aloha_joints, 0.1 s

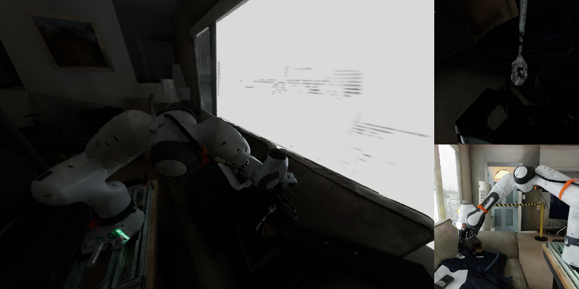R joints -29 56 22 -87 -28 150 -14, 738 -131 168, 21 -1 -98, -32 95 -7, 49. Camera 270 -455 794, 31 82 -48, 93 -36 0
[-0.509, 0.978, 0.376, -1.519, -0.495, 2.610, -0.246, 0.55]

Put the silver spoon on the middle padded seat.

[-0.498, 1.019, 0.364, -1.484, -0.500, 2.619, -0.247, 0.54]
